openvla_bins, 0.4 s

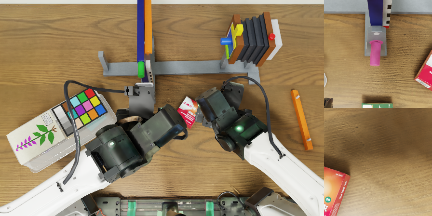R 175 7 795, 14 -25 96, 97 24 -8, 95. L -42 10 675, 1 -39 92, 100 -2 -2, 61. Camera 890, 1 -33 -94

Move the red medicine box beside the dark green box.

109 124 133 94 121 144 255 127 98 96 143 129 126 119
